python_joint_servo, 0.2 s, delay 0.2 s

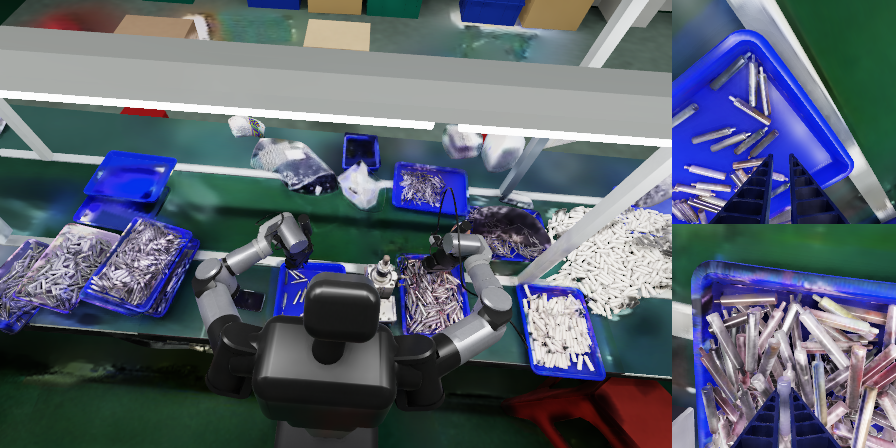R joints -59 -69 57 -67 -97 69 -93, 437 -371 75, 14 20 -97, 19 -97 -18, 10. L joints -62 44 -44 -96 66 94 -22, 411 116 122, 10 -6 -99, 82 -55 12, 16. Camera -183 -10 1378, 53 1 -85, 6 -100 3
right.servo_j([-1.031, -1.209, 1.001, -1.162, -1.698, 1.199, -1.629])
right.gripper.move(0.010)
left.servo_j([-1.076, 0.764, -0.760, -1.668, 1.155, 1.649, -0.390])
left.gripper.move(0.016)

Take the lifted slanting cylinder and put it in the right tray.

right.servo_j([-1.029, -1.203, 1.002, -1.151, -1.697, 1.197, -1.634])
right.gripper.move(0.000)
left.servo_j([-1.065, 0.709, -0.851, -1.500, 1.118, 1.586, -0.385])
left.gripper.move(0.015)
